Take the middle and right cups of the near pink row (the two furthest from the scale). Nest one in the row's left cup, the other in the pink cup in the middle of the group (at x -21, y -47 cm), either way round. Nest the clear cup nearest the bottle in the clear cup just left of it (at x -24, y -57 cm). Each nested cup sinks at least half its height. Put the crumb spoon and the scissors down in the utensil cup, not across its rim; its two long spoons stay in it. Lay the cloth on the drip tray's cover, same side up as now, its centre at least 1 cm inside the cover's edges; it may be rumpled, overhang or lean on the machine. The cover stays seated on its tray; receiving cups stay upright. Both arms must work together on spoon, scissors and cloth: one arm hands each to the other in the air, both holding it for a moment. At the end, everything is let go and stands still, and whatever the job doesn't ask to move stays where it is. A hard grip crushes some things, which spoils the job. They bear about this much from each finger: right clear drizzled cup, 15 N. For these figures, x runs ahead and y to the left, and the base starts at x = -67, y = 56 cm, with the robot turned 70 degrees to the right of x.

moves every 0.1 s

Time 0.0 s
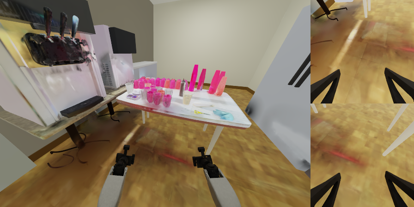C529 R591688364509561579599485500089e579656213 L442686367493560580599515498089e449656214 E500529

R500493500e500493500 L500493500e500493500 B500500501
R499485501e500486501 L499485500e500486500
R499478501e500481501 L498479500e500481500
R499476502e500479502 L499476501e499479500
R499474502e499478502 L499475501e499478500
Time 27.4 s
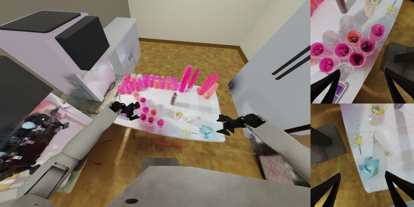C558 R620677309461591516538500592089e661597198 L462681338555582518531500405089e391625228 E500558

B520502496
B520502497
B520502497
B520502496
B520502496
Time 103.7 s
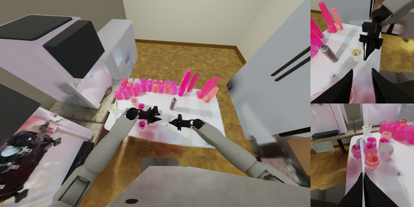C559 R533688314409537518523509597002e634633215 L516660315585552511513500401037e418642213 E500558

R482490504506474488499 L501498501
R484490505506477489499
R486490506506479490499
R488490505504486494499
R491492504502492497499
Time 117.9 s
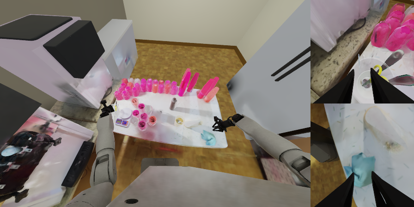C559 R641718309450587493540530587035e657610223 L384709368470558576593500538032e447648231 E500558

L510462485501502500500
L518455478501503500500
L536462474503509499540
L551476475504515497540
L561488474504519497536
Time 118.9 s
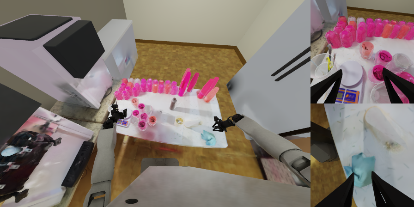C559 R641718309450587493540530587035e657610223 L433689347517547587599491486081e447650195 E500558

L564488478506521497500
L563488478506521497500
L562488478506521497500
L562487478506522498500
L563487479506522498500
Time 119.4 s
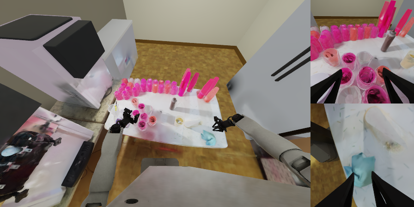C559 R641718309450587493540530587035e657610223 L466684336551537578585489449081e442648186 E500558

L562486479506521498500
L562486480507521497500
L563486479507521497500
L562488480506521498500
L562486482506521498500
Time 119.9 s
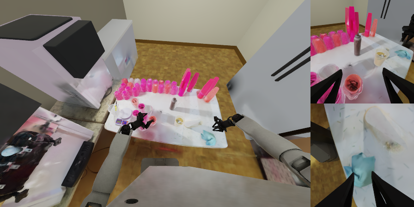C559 R641718309450587493540530587035e657610223 L498680324578527557560492421081e440648187 E500558

L562483483507521497500
L562484483507521497500
L555487484506519498500
L548489487506517498500
L532491493504511498500
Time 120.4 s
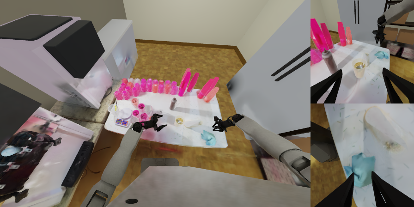C559 R641718309450587493540530587035e657610223 L526674314594519530531498405081e441649195 E500558

L520494498502506499500
L509496499501503500500
L503497500
L501498499
L501498498
L501499498
L501498499
L501498499
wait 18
R500505500e500505500 L500506500e500506500
R500512500e500512500 L500513500e500513500
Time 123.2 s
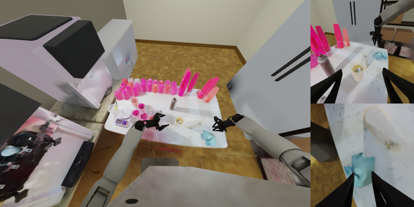C559 R641719309450587493540530587035e657611223 L529674314595518527527500404081e442651198 E500558

R500519500e500519501 L500519500e500519500
R500522500e500522500 L500522500e500522500
R499523500e500523500 L500523500e500523500
R500523500e500523500 L500523500e500523500
R499523500e500523500 L500523500e500523500
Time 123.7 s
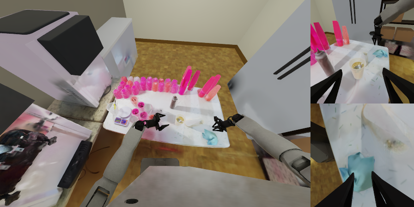C559 R636719313451587492538530587035e653611228 L524674317594518528529500404081e439650199 E500558

R499523500e500523501 L500523500e500523500
R500523501e500523501 L500523500e500523500
R499523500e500524501 L500523500e500523500
R499517500e500518500 L500517500e500517500
R499511500e500511500 L500512500e500511500
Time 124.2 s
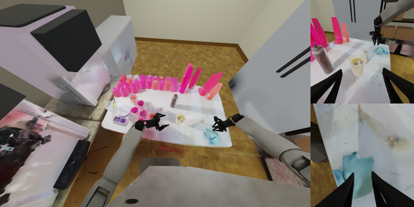C558 R635717314451587493539530587035e651609228 L523672318595518527527500404081e436648202 E500558

R500506500e500507500 L500506500e500507500
R500505500e501505500 L499505501e500506500
R499505500e501506500 L500504501e500507500
R498504500e502506499 L500505501e500508500
R498505499e501506499 L500505501e500508500
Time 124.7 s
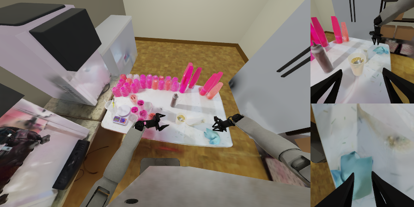C558 R635717314451587493540530587035e650609228 L523672318595518527527500404081e435648202 E500558

R499505499e501505499 L499504501e500506500
R499504499e501505500 L500504500e500506500
R499504499e501505500 L500504500e500507500
R499505499e501506500 L499505501e500507500
R500505499e500505500 L500504501e500506500
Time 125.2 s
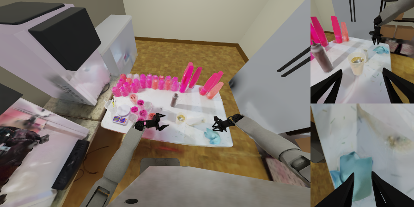C558 R635716314451587493540530587035e650609228 L523672318595518527527500404081e435648202 E500558

R499504499e501505500 L500504501e500506500
R500504499e501505500 L500504501e500507500
R499505500e501506500 L500504501e500508500
R499506500e501506500 L500505500e500507500
R499505499e500505500 L500504500e500506500
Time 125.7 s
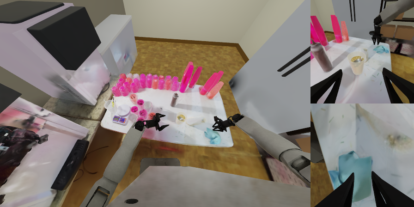C559 R633717312451587493540530587035e647609226 L521672317595518526526500404081e432648202 E500558

R499504499e501505499 L500504501e500506500
R498504499e501505499 L500504501e500507500
R498505499e501506499 L500504500e500508500
R498505499e501505500 L500504500e500507500
R499503499e501503500 Le500504500
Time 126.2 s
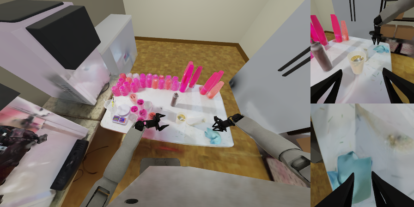C559 R633717312451587493540529587035e647609226 L521672317595518526526500404081e433648202 E500558

R499502499e501502500 Le500503500
R499502499e501502499 Le500503500
R499502499e501502499 Le500503500
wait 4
R500504500
R500507501
R500507501
R498507502
R498508503
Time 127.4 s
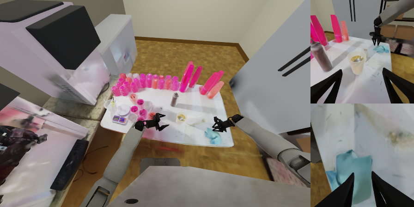C559 R633719312450587493541530586035e646610227 L521672317595518526526500404081e433648202 E500558

R499510503
R499510503
R499510503
R499510503
R499507502
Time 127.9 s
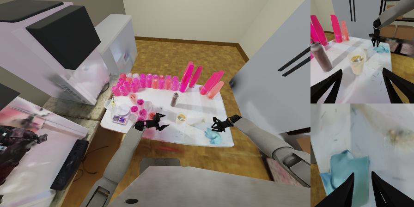C559 R634723313450587494541530586035e644612229 L521672317595518526526500404081e433648202 E500558

R499507502
R500508502
R500510502
R498510502
R498508502
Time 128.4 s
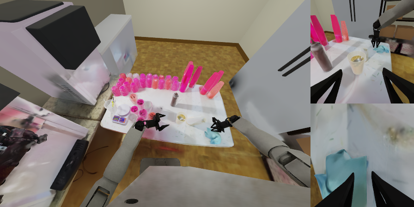C559 R634726313450587494541530586035e642614231 L521672317595518526526500404081e433648202 E500558

R499507502
R499507501
R499507500
R499507500
R499508499
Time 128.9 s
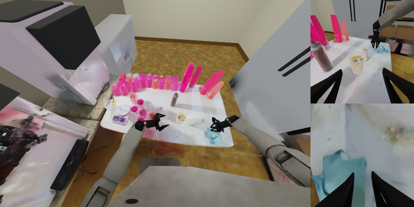C559 R634727314450586494541530586035e641615232 L521672317595518526526500404081e433648202 E500558

R498509499
R498510498
R498511499
R500500500500500500500
hold
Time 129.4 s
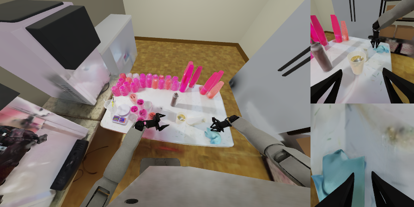C559 R634727314449586493540531586035e640616233 L521672317595518526526500404081e433648202 E500558

hold
R500503499
R501503499500500500465
R500504499500500500465
R500504500500500500479
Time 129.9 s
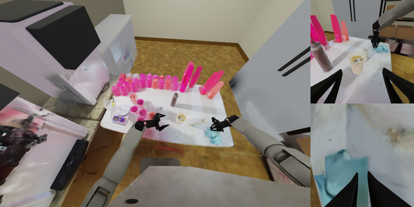C559 R633727314449586493540531586019e640616233 L521672317595518526526500404081e433648202 E500558

R501503500500500500482
R502503500500500500482
R501503500500500500482
R501502500
R501502500
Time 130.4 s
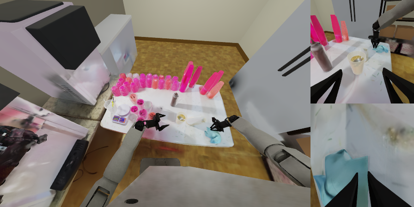C559 R634727314449585493540531587019e640616233 L521672317595518526526500404081e433648202 E500558

R501502500
R501502500
R500502500
R500502500
R500502500
hold
R500502500
R500502500
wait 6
R500502500
hold
hold
hold
R500502500
R500502500500500499514
R500502500500500499514
R500502500500500499513
R499501497
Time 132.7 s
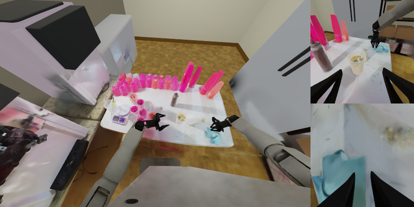C559 R634727315449586494541530586031e640616233 L521672317595518526526500404081e433648202 E500558

R499501498
R499502498
R499502498
R499502498
R499502499
R500500500
R501499502
R501498503
R501497504
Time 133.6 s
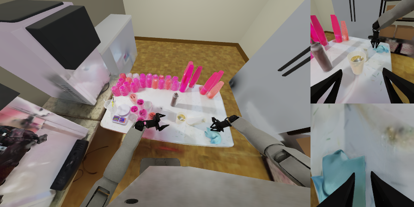C559 R634727314450586493540530586032e640616233 L521672317595518526526500404081e433648202 E500558

R501497504
R501499504
R501501504
R501502504
R501503504
R500505503
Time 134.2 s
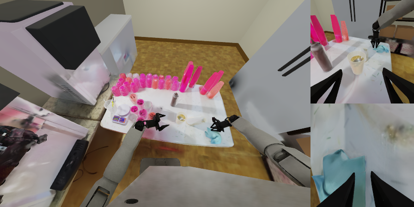C559 R635727314449586492540531586032e639616234 L521672317595518526526500404081e433648202 E500558

R499506503
R499507503
R499507504
R499507504
R499508504502501499468
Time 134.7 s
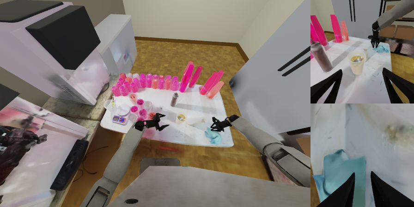C559 R635727314448585491539532586026e639616235 L521672317595518526526500404081e433648202 E500558

R500500500500500500468
R500500500500500500481
R501501500500500500481
R499502500500500500481
hold
R500498500 L500503503
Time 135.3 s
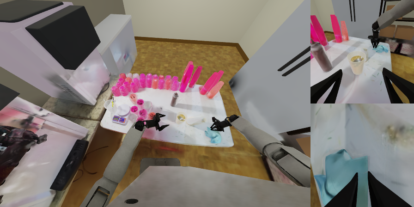C559 R634727314448585491539533586020e639616234 L521672317595518526526500404081e433648202 E500558

R499494499 L501504506501500499500
R499484497 L501504505
R501475497 L501502503
R502465497
R503459498
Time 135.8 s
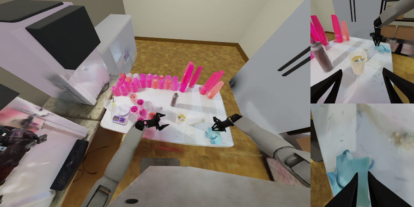C559 R633718311449585490538533586020e646610228 L521673319595518526527500404081e433648203 E500558

R502453498500502500490
R501451497
R499448497500498500490
R497447497500495500490
R493444500501489501490
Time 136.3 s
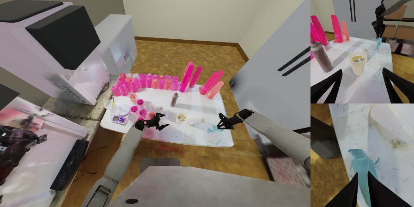C559 R631695309451586486535534587019e657595222 L521673319595518526527500404081e433648203 E500558

R489442503502483501490
R485442506504477500490 L500502500
R482441510505474500490 L500502499
R472449512505478500490 L500502500
R465460513505484500490 L500502500
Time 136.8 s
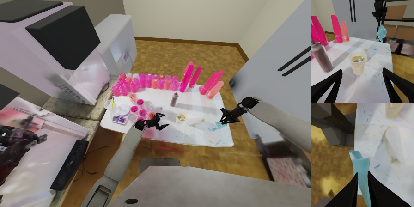C559 R622669310458587473501530595019e661586224 L521673319595517526527500404081e433648203 E500558

R451476513504491500490
R440488514503497501490
R430496515503501502490
R426499515503502502490
R428499517503503501490
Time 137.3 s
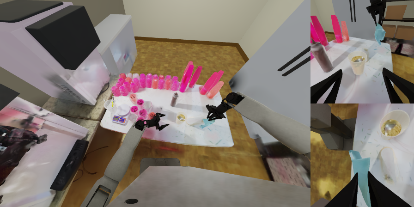C559 R594666316460588475500528596019e655595231 L521673319595517526527500404081e433648203 E500558

R428498518503504502490
R427496519504504502490
R428497517504503502490
R428496517503503502490
R428496517503503502490
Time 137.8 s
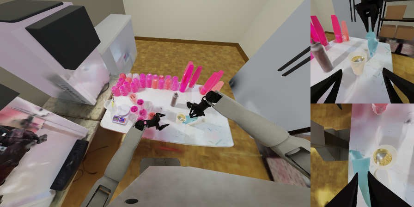C559 R562667323458589481507525597019e643608242 L521673319595517526527500404081e433648203 E500558

R434496517504503502490
R441495515503502502490
R460496511
R474496509502501501490
R491497509
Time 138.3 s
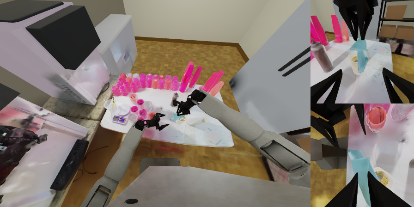C559 R540666327456588484509522597019e631617250 L521673319595517526527500404081e433648203 E500558

R498498506
R500498505
R501498505
R501498505
R501498504
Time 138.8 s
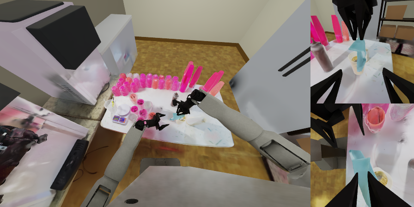C559 R540666327456589485509522597019e631617250 L521673319595517526527500404081e433648203 E500558

R501499503
R501500502
hold
hold
hold
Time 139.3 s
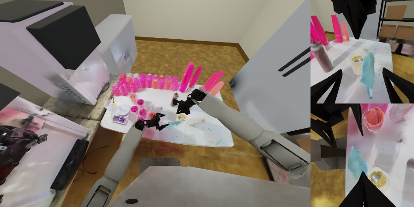C559 R540665328456589485510521597000e631617251 L521673319595517526527500404081e433648203 E500558

hold
hold
hold
hold
hold
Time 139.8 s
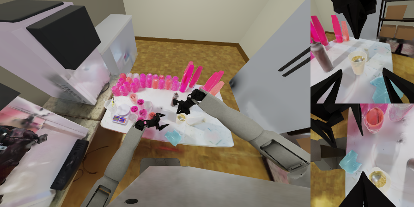C559 R540665328456589485510521597000e631617251 L521673319595517526527500404081e433648203 E500558

hold
hold
hold
R501503496503499500540
R502505492507499500540
R505511478515497501540
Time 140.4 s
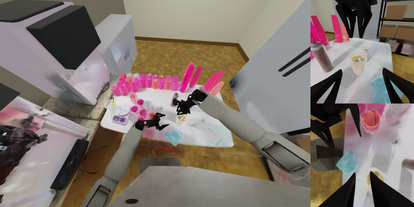C559 R540664329456589493509512599035e632617247 L521673319595517526527500404081e433648203 E500558

R508520465520495501523
R511526454524494501510e530500435
R511527450527493501500e533494428
R511525453529493501500e532489431
R509519459525494501500e528487442
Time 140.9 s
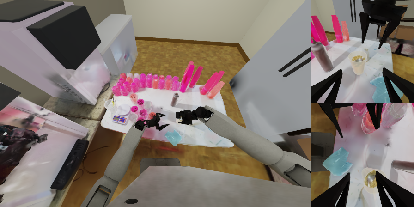C559 R543671318455588517504483598051e641616229 L521673319595517526527500404081e433648203 E500558

R509519456524494501500e527483443
R507516461519494501500e522484454
R507517461520494501500e521482456
R506515468515496501500e516485467
R507517466515496500500e515483469
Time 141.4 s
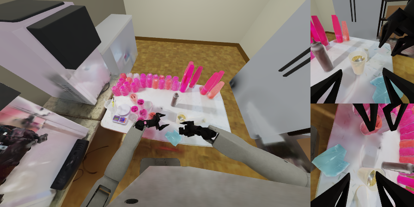C559 R546676305451575544498449586051e649609209 L521673319595517526527500404081e433648203 E500558

R505513474511496500500
R506515469514495500500
R504512478511497500500
R506516469514496500500
R506519462520494501500
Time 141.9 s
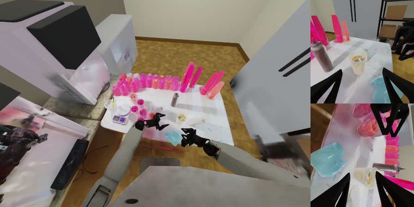C559 R547678296447558561494425566051e653603199 L521673319595517526527500404081e433648203 E500558

R509523455525494501500
R512532449521494499500
R510529455522495500500
R507531465517496501500
R504536472513497501500
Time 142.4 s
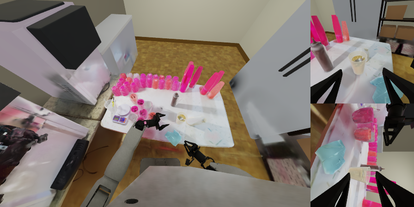C559 R552690277441531575490406532051e651603189 L521673319595517526527500404081e433648203 E500558

R500543479507498500500
R499547485
R497550488
R497549491
R497543495
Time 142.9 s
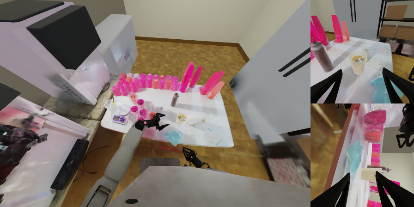C559 R553712270441529575489405528051e642614185 L521673319595517526527500404081e433648203 E500558

R497538495
R496526496
R496518497e487513495
R496508498e492508495
R498503500
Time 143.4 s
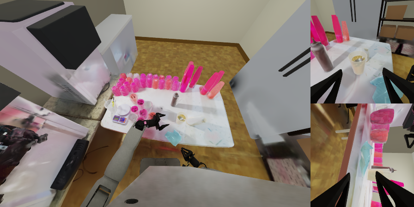C559 R552721270441528575489404527051e635620184 L521673319595517526527500404081e433648203 E500558

R497502495
R498502495
R498502496
R498502497
R499502498
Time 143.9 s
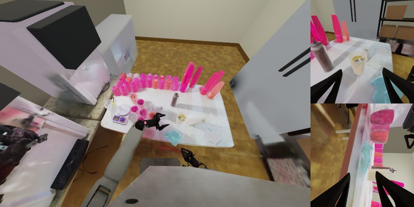C559 R552721270440528575489404527051e635620184 L521673319595517526527500404081e433648203 E500558

R499502498
R499502499
hold
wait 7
R499502503501499500495
R497502505501499500495
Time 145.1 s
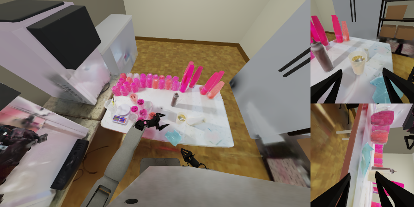C559 R552721269440528575489404527048e635621184 L521673319595517526527500404081e433648203 E500558

R497502505500500500490
R497501508500500500490
R497501510501500500492
R497501511
R496502510500499500500
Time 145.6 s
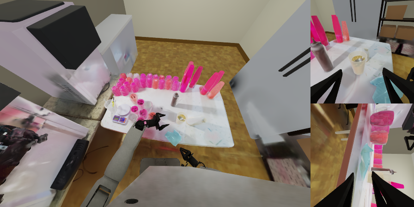C559 R550721271439528574489404527036e634622185 L521673319595517526527500404081e433648203 E500558

R497502509
R497502510
R498502508
R497502507
R497502507501499500500
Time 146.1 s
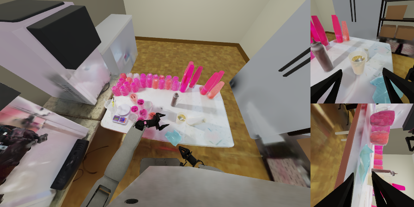C559 R548722274439528574489404527036e633623186 L521673319595517526527500404081e433648203 E500558

R497503508
R497502510
R497501508
R497501507
R497502507
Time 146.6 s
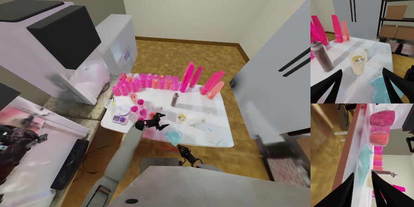C559 R546722277438527574489404526036e631625188 L521673319595517526527500404081e433648203 E500558

R496502507
R495502509
R495501508
R496502508
R496501508
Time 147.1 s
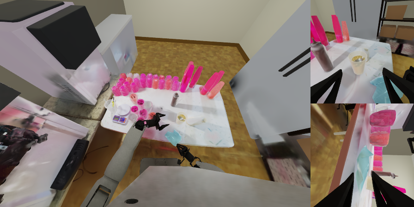C559 R544722279438527574489404526036e630626189 L521673319595517526527500404081e433648203 E500558

R496502508
R496501507
R496502508
R496502508
R496502508
